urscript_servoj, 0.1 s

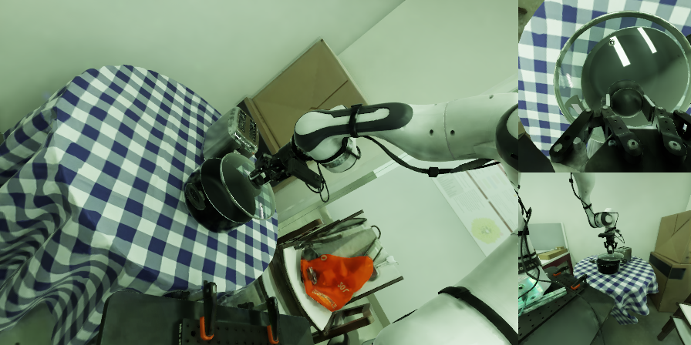R joints -5 23 -3 -125 0 150 -8, 555 -81 202, 0 -1 -100, -2 100 -1, 49. Camera 3 490 621, 63 -63 -45, -15 -67 73
servoj([-0.0844, 0.4084, -0.0594, -2.1873, -0.0081, 2.6146, -0.1463])
rq_move(113)

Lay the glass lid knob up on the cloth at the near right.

servoj([-0.1569, 0.4120, -0.0611, -2.1730, 0.0163, 2.6048, -0.2386])
rq_move(232)
